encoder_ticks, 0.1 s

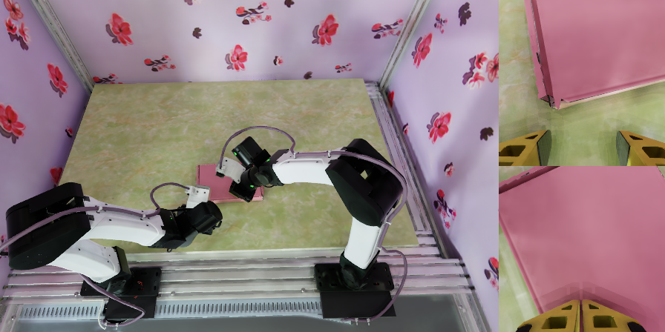R joints 46 101 56 -14 -11 -19, 260 10 42, 19 50 -84, 93 -37 0, 0. L joints -65 83 24 -1 -34 -44, 199 103 18, 67 -13 -73, -19 -98 0, 46. Camera -181 -34 848, 54 0 -84, -2 -100 -1
2566,3199,2681,1887,1917,1832,0,1313,2987,2316,2032,1665,1545,46

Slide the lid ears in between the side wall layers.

2538,3181,2682,1875,1894,1808,0,1337,2993,2319,2047,1678,1568,46
